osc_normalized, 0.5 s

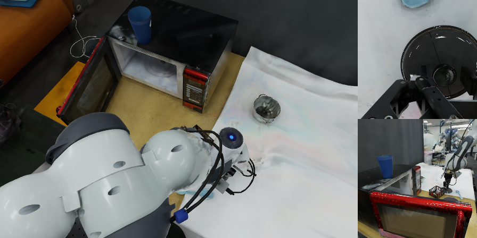R 585 -205 32, 3 0 -100, 0 100 0, 51. Camera 288 -253 966, 36 30 -89, 64 -77 0

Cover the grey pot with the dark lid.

[0.003, -0.001, 0.001, 0.000, 0.000, 0.000, 0.78]
